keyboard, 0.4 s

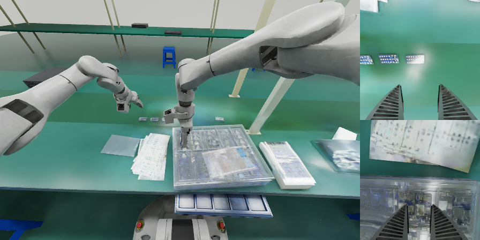R 32 561 409, 2 99 -12, -10 12 99, 44. L -279 511 650, 0 85 53, -100 0 1, 71. Base. Camera 651, 1 69 72, 100 -2 0

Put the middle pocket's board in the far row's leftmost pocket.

R> r4 x1
